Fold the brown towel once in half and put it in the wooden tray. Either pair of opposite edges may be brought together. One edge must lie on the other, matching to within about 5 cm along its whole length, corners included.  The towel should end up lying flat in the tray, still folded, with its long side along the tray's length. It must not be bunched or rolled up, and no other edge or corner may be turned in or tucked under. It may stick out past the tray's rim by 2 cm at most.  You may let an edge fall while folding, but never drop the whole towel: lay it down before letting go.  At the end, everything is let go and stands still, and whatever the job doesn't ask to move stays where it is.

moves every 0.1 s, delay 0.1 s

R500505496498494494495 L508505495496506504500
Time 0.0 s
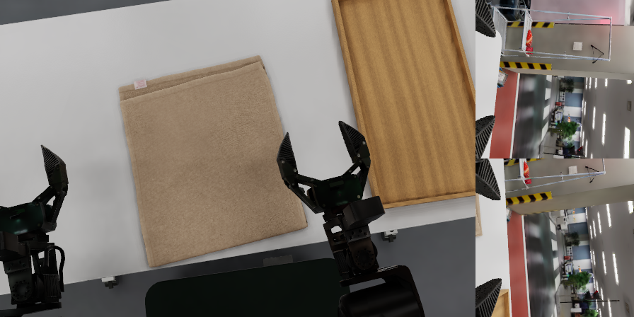C577 R536702315475503597596510525095e577688170 L406702304475502597597494525095e439687157

R500511491496488488495 L517510491491513509500
R504514487495483483489e563492509 L522515485487518513489
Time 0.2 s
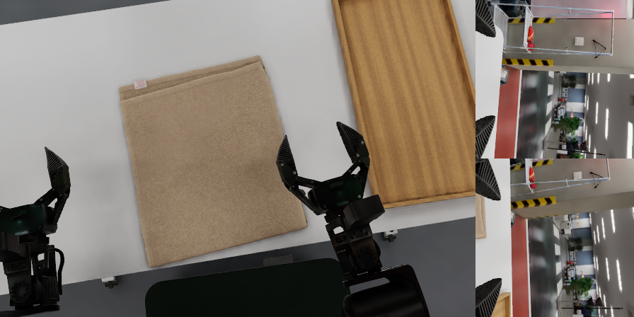C577 R536704314469506595595506530094e581687170 L409703304481505598598498519095e436686156

R503516485494480481491e572487516 L525516483485520515489
R501516485494479479486 L527518482484521516483
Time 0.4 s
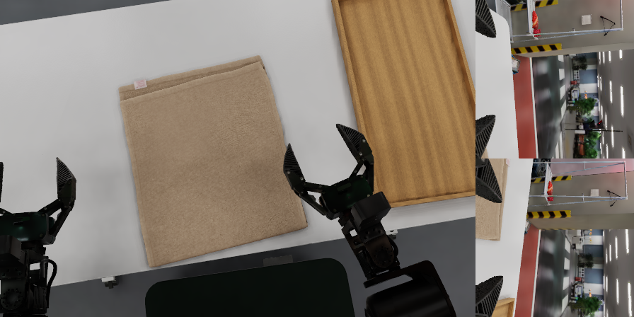C577 R536707311459515590590496542088e593686172 L414707301493514599599508506091e430681152

R501515485494479480490 L528517482485522515488
R503515485494479480486 L528517481485522515486
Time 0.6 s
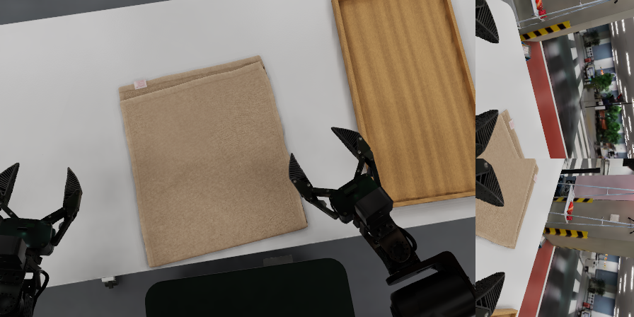C577 R536712307448526581581485557081e605683176 L420711297506525597598518489081e422675150

R504514485495480479490 L527517480485522516490
R503514483495480479485 L529516477485522516486
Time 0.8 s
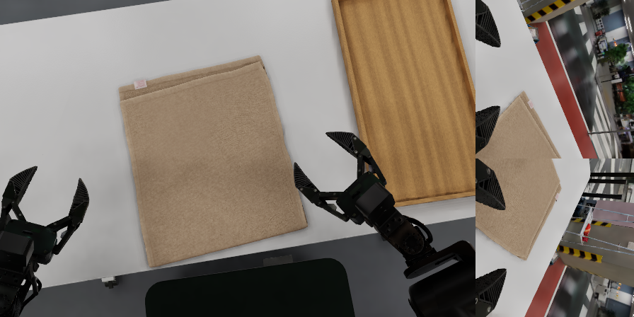C577 R537715304441538571569477569074e614679181 L425715293518537591592526472074e414669150

R502514480494479480489 L530516474485522515490
R502514476494479480488 L532516469485522515489
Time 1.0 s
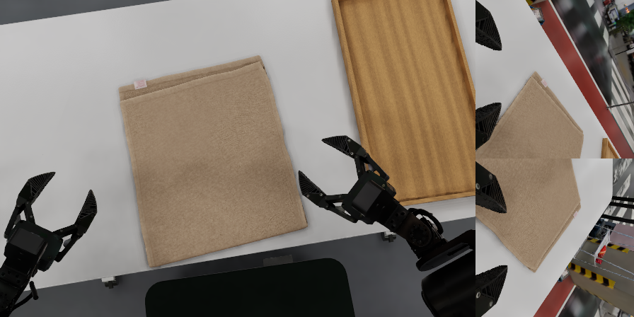C577 R538719300438550560554471579067e621675187 L431718288527549583583531455067e407662152

R503514473494479480493 L532516466485522515493
R503514468494479480491 L536515459484522515491
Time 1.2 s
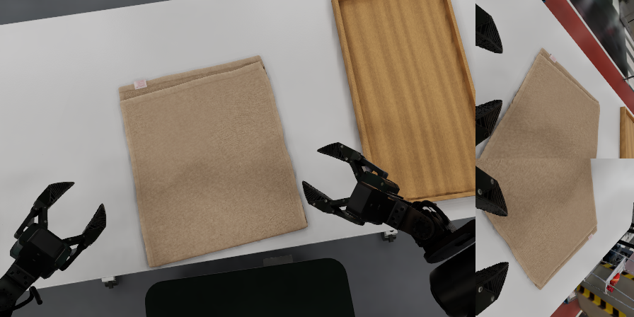C577 R538722294438561548537469588060e628670194 L437722282533561572572534439061e401656154

R504514465494479480494 L537514455484523515493
R503514460493478480491 L540513450485523515491
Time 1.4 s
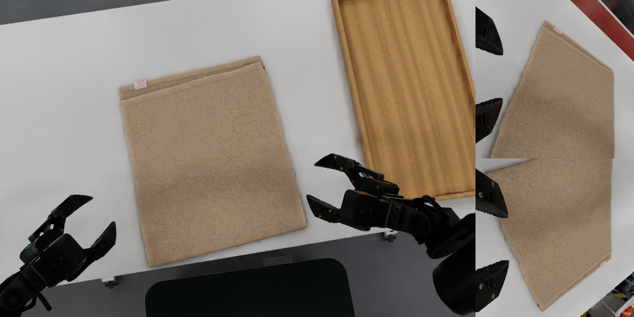C577 R540726287441572536519469593056e632665201 L444725274535572559558533425056e396649159

R504513458493478480493 L539514447485523515494
R503511463495481483492 L537512451486520512493
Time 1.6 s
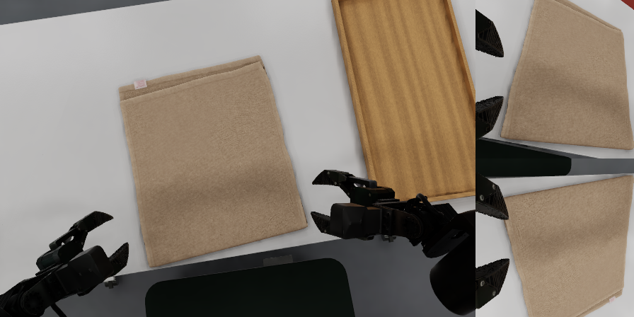C577 R541729279448582523499473596052e635661208 L452729264535582545543529414052e391643166

R503510468495484486495 L530509459488518511495
R501506481497491492500 L517503480495510506500
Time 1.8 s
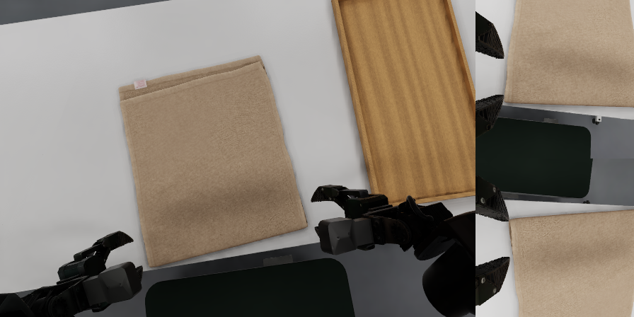C577 R542731272456589514484477596048e636659213 L458732253532589531528522407048e389640174

R499501495500497498500 L512498497500503500500
L502499501
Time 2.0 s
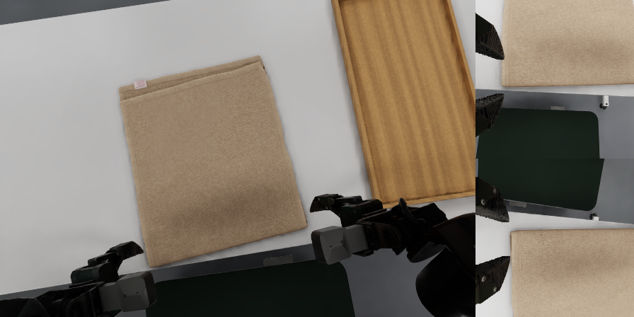C577 R542732269459591510478479595046e635658216 L461732250532591527522520405046e389643176

hold
hold
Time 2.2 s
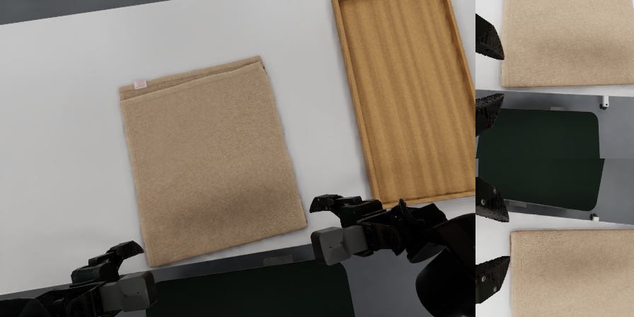C577 R542732269459591510478479595046e635658216 L461732250532591527522521405046e389643176

hold
R496512500500500500493 L504511500500500500493
R492521499500500500493 L506521499500499500493
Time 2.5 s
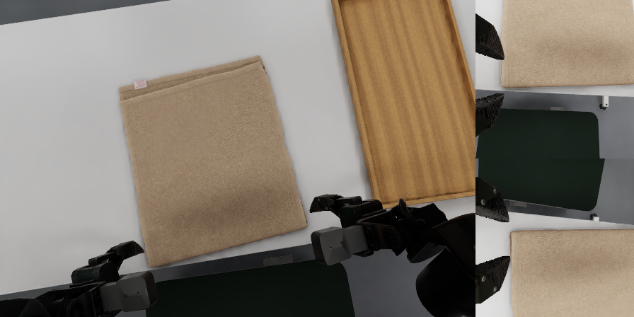C577 R542732269459591511478479595046e635659216 L461732251531591527522521405046e389644176

R491524497499499500494 L507524497499499499494
R493519498 L505520498
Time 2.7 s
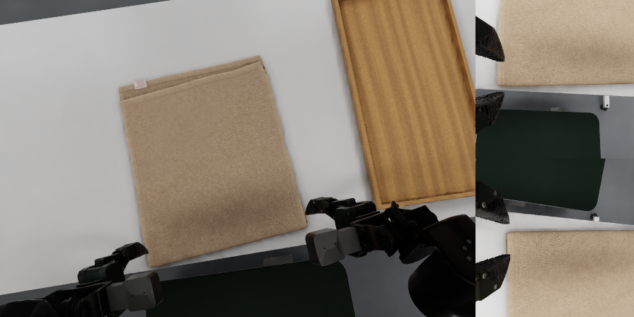C577 R540737268459590510478479595041e633661215 L463737251531591528522521405041e391648175

R495515499 L503515499
R495512499 L503512499
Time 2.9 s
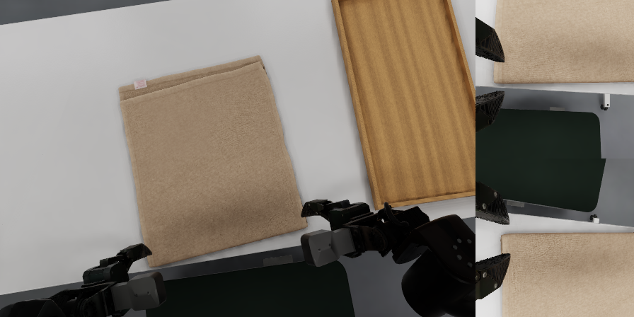C577 R539740268459591510477479595040e632663215 L463740250532591528523521405039e392651175

R496510500 L503510501
R497509501 L503509501
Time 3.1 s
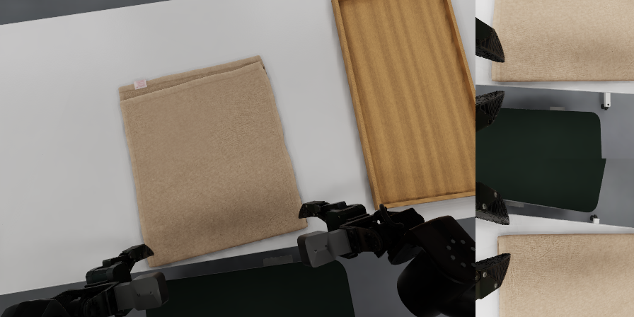C577 R538742268459591510477479595040e631665215 L464742250532591527523521405039e393653175

R497508502 L503508501500499500500
R497507501 L502508501
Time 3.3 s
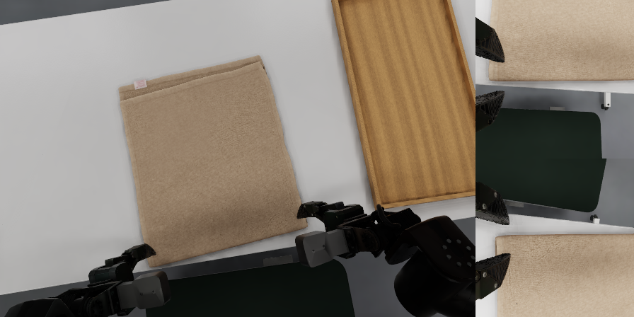C577 R537744268459591510477479595040e630666215 L465744251532591528523521405039e394654175

R497506501 L502507501
R498505501500500500461 L500505501500500500461
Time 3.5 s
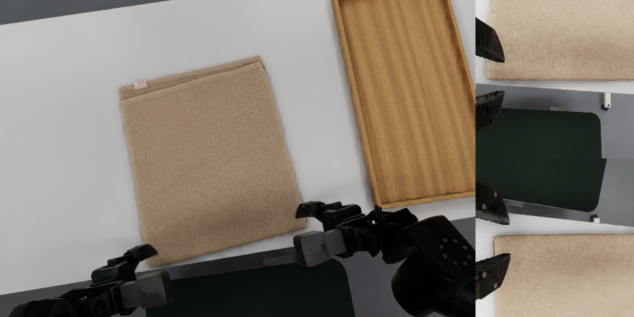C577 R537745268459591510477479595040e630667215 L465745251531591528523521405039e395656175

R499504501500500500461 L500504500500500500461
R500503501500500500470 L499503500500500500471
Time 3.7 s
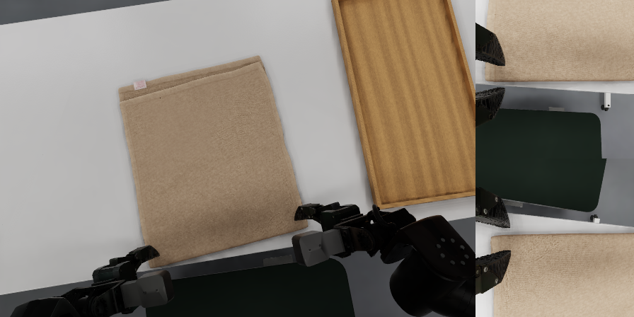C577 R536746268459590510477479595022e629667215 L465746251532591528523521405021e395656175

R500503499500500499488 L499503499499500500488
R500502499500500499492 L498503499499499500492
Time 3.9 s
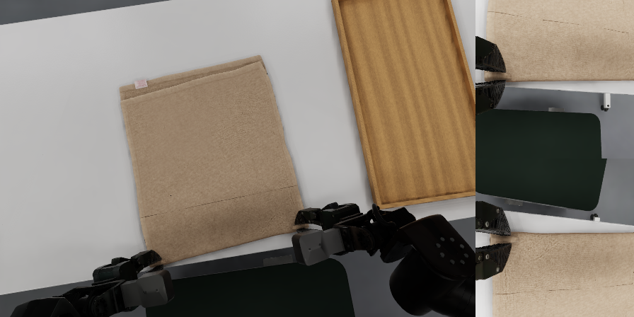C577 R536746269459590510477479595009e629667215 L466746251532591528523521405009e395656175

R500501498500500500492 L499502499499499500492
R500501498499500500492 L499502499499500500492
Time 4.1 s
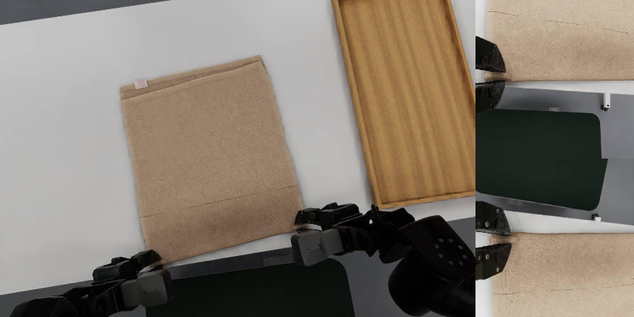C577 R536746269459591511477479595009e629667215 L466746251532591528523521405009e395656175

R500501498 L499502499
L498502499
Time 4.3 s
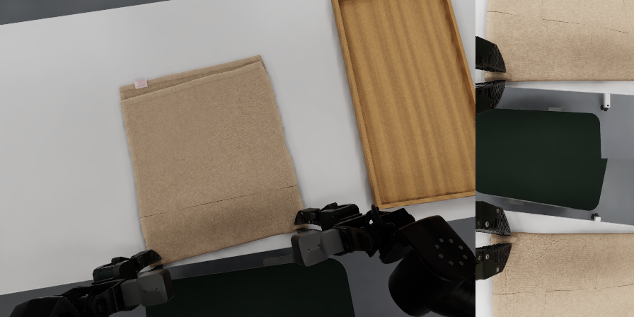C577 R536746269459591510477479595009e629667215 L466746251532591528523521405009e395657175

L498502499
L498502499
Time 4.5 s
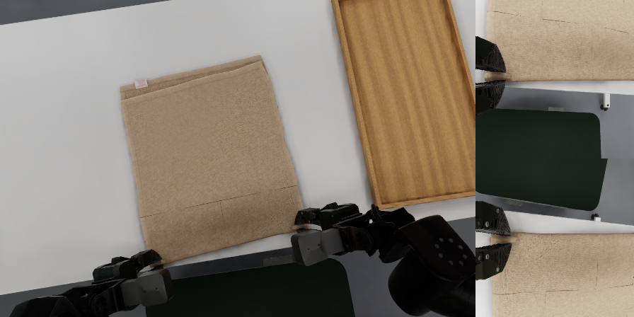C577 R536746269459591510477479595009e629667216 L466746251532591528523521405009e395657175

L498502499
L498502498
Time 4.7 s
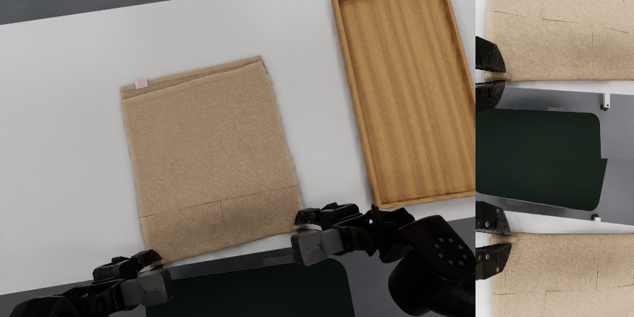C577 R536746269459591510477479595009e629667216 L466746251532591528523521405009e395656175

L498502498
L498502499
L498502499
L499501499
R500487502501500501492 L498487502501500500492
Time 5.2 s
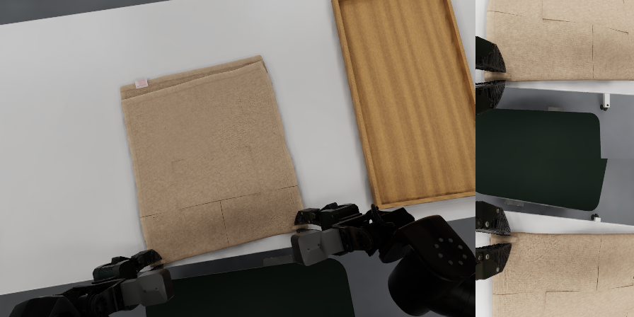C577 R536746269459591510477479595009e629667216 L466746251532591528523521405009e395656175

R500472504 L497474504
R499453510502500503492 L495455511503502499492
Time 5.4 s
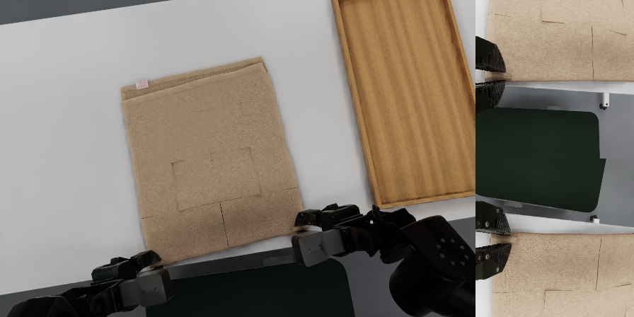C577 R536744268459591509477480595009e630666216 L466744251533591527523520405009e394655175

R497443513503501504492 L494444516504502498492
R496438516504501503492 L493439520504503499492
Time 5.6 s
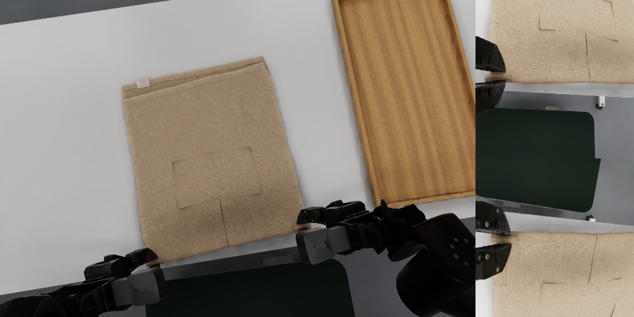C577 R536735269457590509478480595009e631664217 L465734253535590527523520405009e392650176

R496438517503501503492 L494440520503503499492
R495438521503502503492 L494442522503503499492
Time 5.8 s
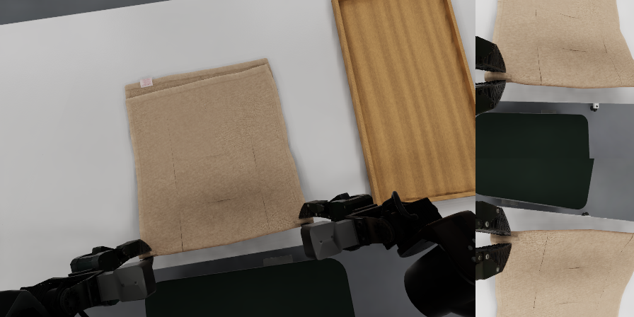C577 R536724270456589509479480596009e632662219 L464723256536589528522521405009e389643178

R494439523503502502492 L494443524502503499492
R492440525502502502492 L493443528501503500492
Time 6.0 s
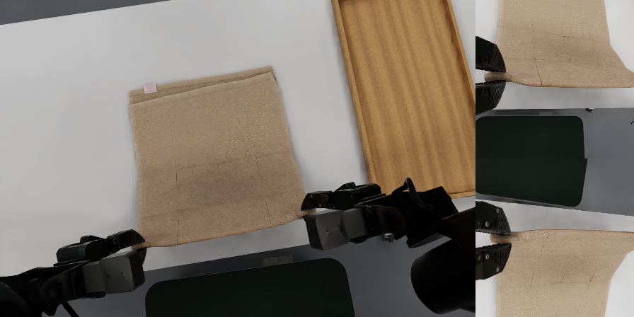C577 R535712273455589510481480596009e631661224 L463712259538588527520521404009e387638180

R492441527502502502492 L493442533501503500492
R492449533499502501492 L493449540499502499492
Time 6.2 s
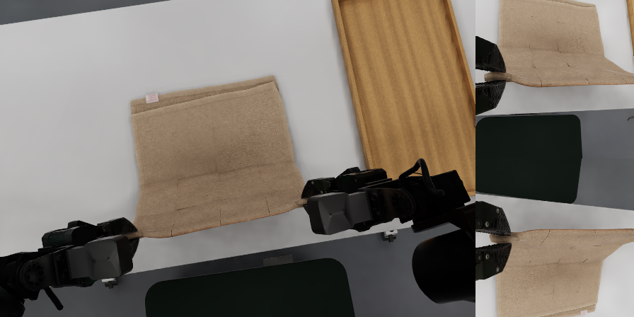C577 R534701277454588509482481596009e628660231 L461701264539589525518519403009e387637183

R492456539496502500492 L493455547497502498492
R493478550492503499492 L495476555493502497492
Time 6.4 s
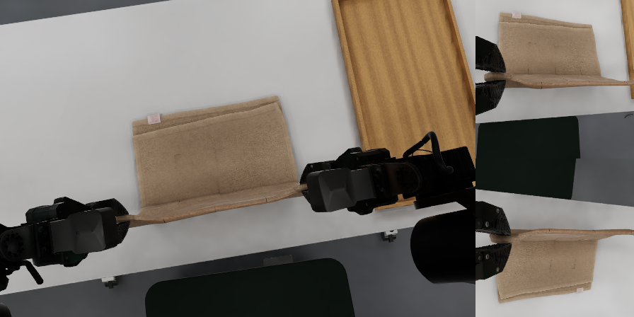C577 R532692283454589506483484597009e624658240 L459693271540589521516516403009e388640191

R494497556489503498492 L495495561489502498492
R495515556487503496492 L497514558486501499492
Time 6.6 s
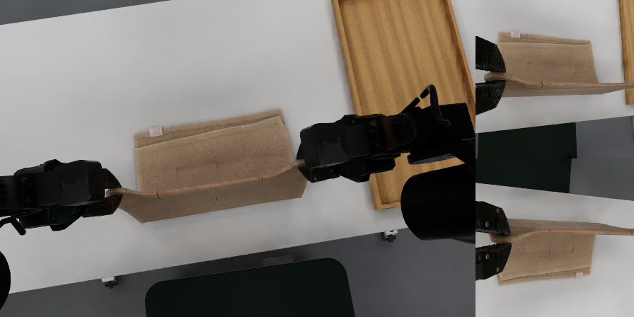C577 R530689292455589500484491598009e619656248 L457689281541590514515509402009e391645202

R495523556487502495492 L496522556486500500492
R496531551487501495492e467483532 L496531550486500500492
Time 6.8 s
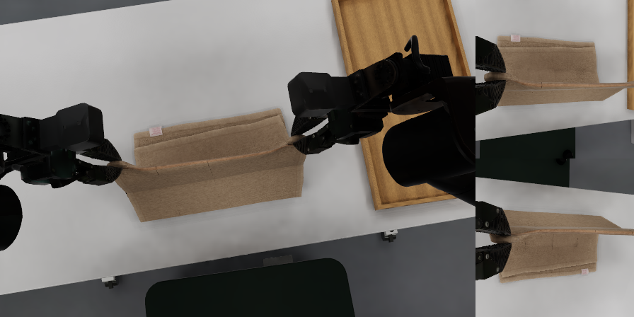C577 R528693302458590492484502599009e612654255 L456693292542591505515498401009e397647215

R497534549488501495492e464482530 L496534547487500500492
R499538547491501495492 L496539542488500501492e537494547
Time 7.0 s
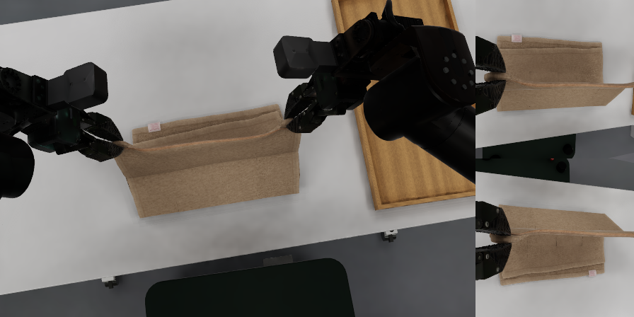C577 R527700312461590482484512598009e604651262 L455700302542591495514488402009e404648225

R498543542491501496492 L496542540490500502492e541492545
R500538534493501496492 L495536532492500502492
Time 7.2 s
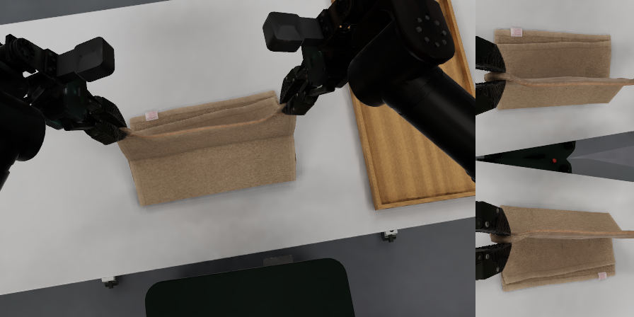C577 R526708320463590476484519597009e595650266 L454708310542590488514481403009e411648235

R501530528495502496492 L497530525494500501492
R502514517498502498537e476489509 L498516514497500501537
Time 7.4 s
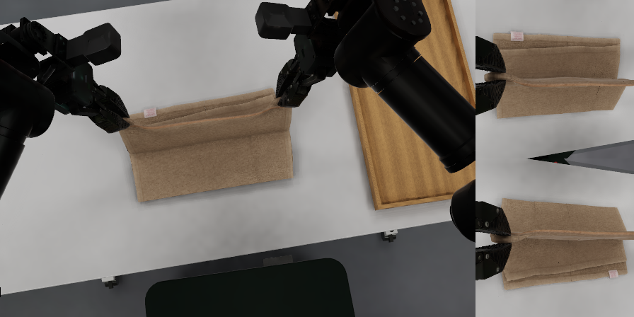C577 R525716326466589471485525596009e586649269 L453715316541590483514476404009e419647242

R503503508500501499537e495492504 L500505504499499501537
R503498506502500499532 L500499501500500500531
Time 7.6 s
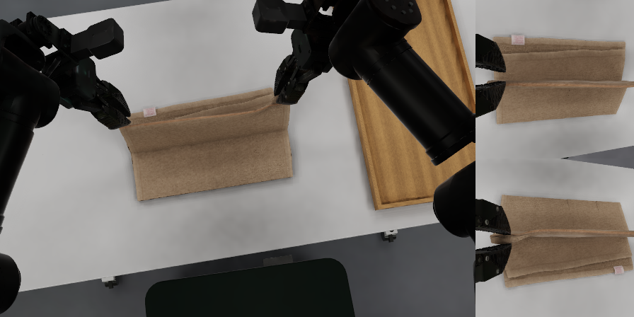C577 R525718328466589470486527595021e581647271 L452718318541590482514474405022e424647245

R501499504501500500515 L500499500500500500514
R500499503501500500505 L500499501500500500505
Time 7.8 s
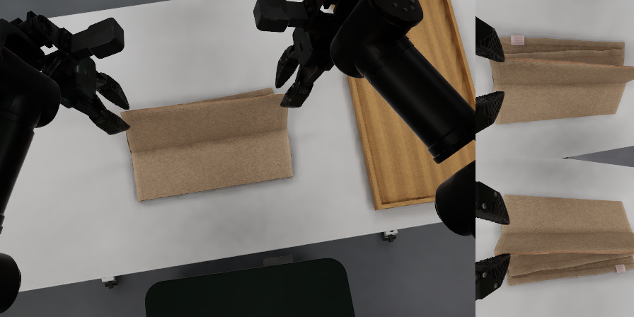C577 R526718328467589470486527595042e581647271 L452718318541590482514474405042e424647245

R500498503
R500498502
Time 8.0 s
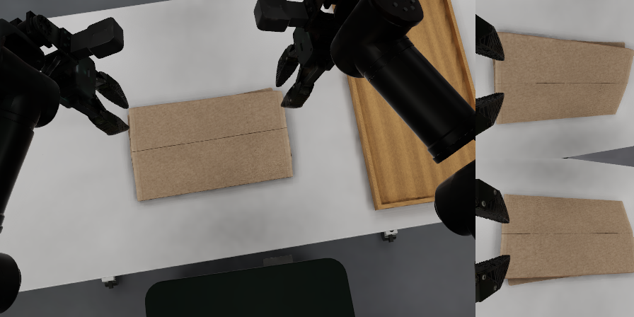C577 R526718328467589470486527595044e581647271 L452718318541590482515474405044e424647245

hold
hold
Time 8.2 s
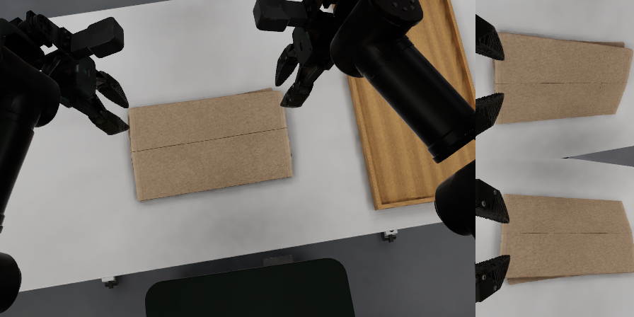C577 R525718328467589470486526595044e581646271 L452718318541590482514474405045e424647246

hold
hold
